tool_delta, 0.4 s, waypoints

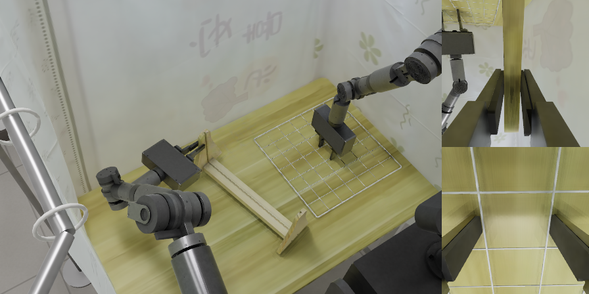R 350 1351 905, 1 100 0, 52 0 -85, 53. L -69 1179 806, 66 21 72, -74 -3 68, 12. Camera 1364, 0 83 56, 100 0 0

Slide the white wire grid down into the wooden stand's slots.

R500500500500500500459 L512483509512507500488
